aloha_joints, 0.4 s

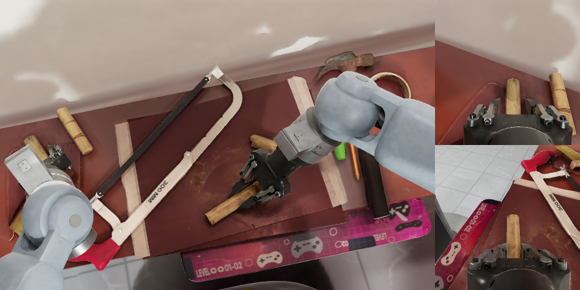R joints -28 51 -30 94 2 -10 -66, 310 1 23, -25 60 -76, 92 39 0, 23. L joints 61 -47 -4 -106 -79 20 -61, 468 349 11, 58 28 -77, 43 -90 0, 42. Camera 137 66 1002, 28 -5 -96, -18 -98 0
[1.070, -0.817, -0.073, -1.858, -1.383, 0.351, -1.067, 0.41, -0.484, 0.883, -0.529, 1.639, 0.036, -0.170, -1.146, 0.22]

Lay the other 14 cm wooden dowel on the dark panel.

[1.069, -0.817, -0.072, -1.858, -1.383, 0.351, -1.067, 0.41, -0.494, 0.884, -0.533, 1.629, 0.032, -0.160, -1.136, 0.11]
